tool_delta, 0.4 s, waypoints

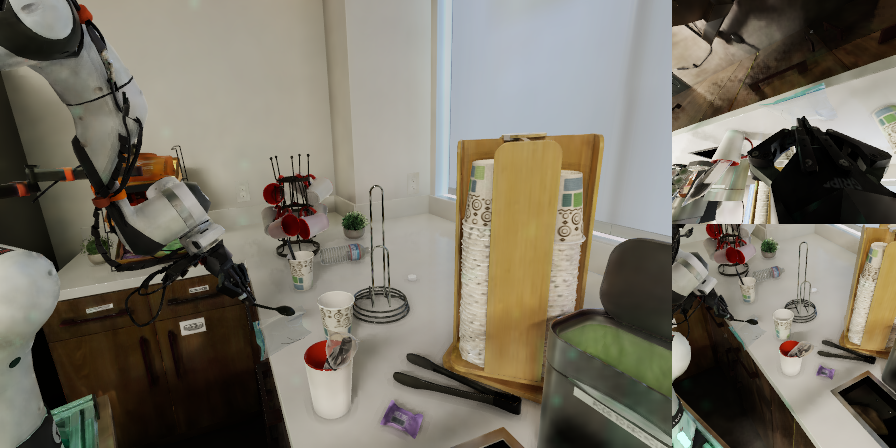R -243 400 790, 49 87 -4, 9 0 100, 7. Camera 503, -2 27 96, 100 7 0

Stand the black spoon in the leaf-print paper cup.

R416499425498543524493
